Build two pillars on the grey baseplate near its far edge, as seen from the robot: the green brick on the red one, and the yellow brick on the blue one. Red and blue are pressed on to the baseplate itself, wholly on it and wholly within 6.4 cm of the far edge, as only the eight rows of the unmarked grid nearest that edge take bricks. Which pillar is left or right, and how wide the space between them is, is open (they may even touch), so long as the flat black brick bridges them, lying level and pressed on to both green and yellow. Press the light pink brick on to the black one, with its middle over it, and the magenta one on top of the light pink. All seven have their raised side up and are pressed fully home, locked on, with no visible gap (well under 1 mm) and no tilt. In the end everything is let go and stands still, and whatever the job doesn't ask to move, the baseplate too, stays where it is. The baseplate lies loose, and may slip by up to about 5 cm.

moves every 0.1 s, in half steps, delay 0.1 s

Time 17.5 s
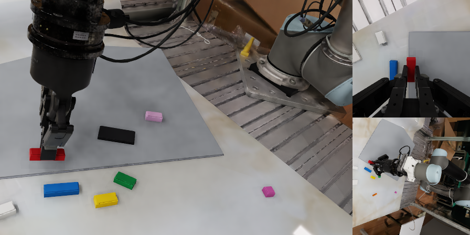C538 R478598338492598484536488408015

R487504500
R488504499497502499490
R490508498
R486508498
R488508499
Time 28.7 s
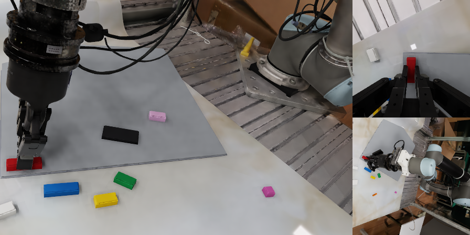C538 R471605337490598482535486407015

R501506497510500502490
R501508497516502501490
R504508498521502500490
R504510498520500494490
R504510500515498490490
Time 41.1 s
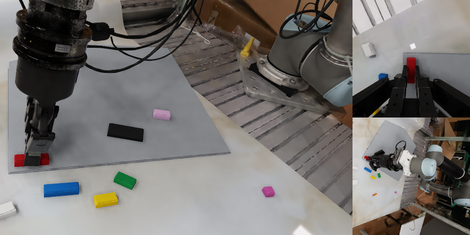C538 R472605339490598483535488407015

R500508500521500500490
R502508499520500496490
R502510499518500491490
R503510501511500487490
R503510501507500487490
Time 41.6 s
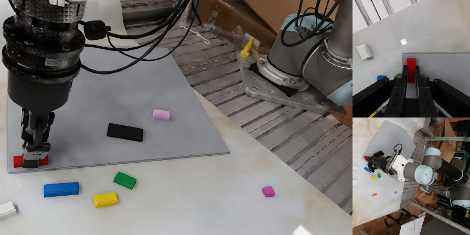C538 R472605339492600496535499406015

R503510501503500489490
R503510501503500489490
R503508501503500494490
R503508501
R503508501
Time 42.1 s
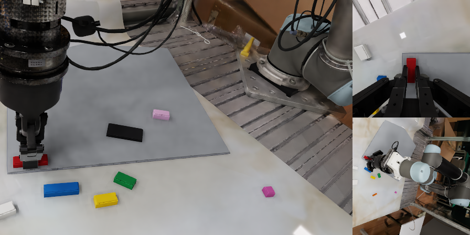C538 R472606339499600499535500406015

R503508501
R503508501
R503508501
R503508501
R503508501
R504510503
R504510503
R504512503
R504512503
R504512503
R504512503
R504506503501500497514
R503502501501500497514
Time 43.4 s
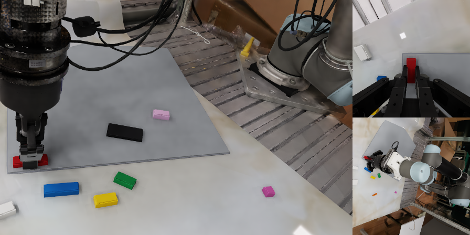C538 R472606339498600499535500406015

R508474498501500497514
R510444493502500499507
R537424472
R559424453500504500500
R552454461
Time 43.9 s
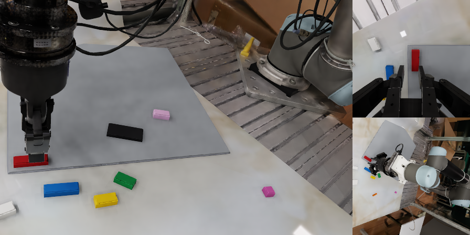C538 R477597336500600500534500406028

R527484479
R511504492
R511506492
R510506493
R510506493
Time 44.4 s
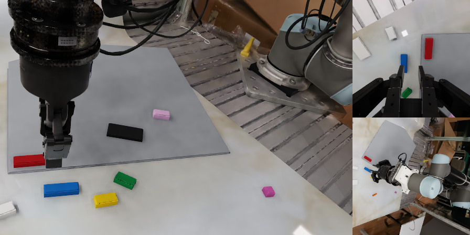C538 R482593332500600499533500406028

R510504493502502499500
R509504495
R507504496
R505506497
R505506497
